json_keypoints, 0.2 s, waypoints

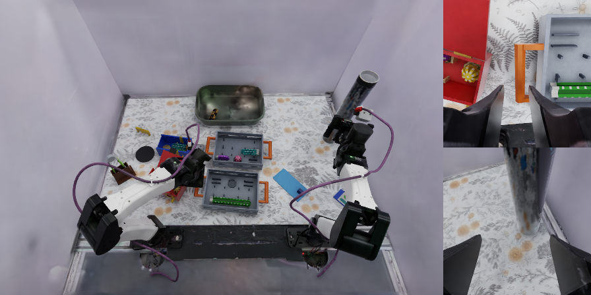R 370 -428 214, 92 -29 -26, -32 -94 -7, 87. L 198 155 105, 48 -4 -88, -11 -99 -1, 31. Camera -196 38 975, 54 1 -84, 0 -100 -1
{"right": {"points": [260.2, -392.7, 245.6, 387.7, -377.7, 218.1, 353.2, -478.4, 210.3]}, "left": {"points": [140.4, 160.7, 210.6, 194.9, 129.9, 105.1, 200.5, 180.9, 105.5]}}

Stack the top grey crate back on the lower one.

{"right": {"points": [226.2, -351.4, 251.2, 342.3, -323.1, 202.7, 318.8, -412.8, 185.7]}, "left": {"points": [140.4, 160.4, 210.5, 195.1, 129.7, 104.9, 200.8, 181.8, 105.7]}}
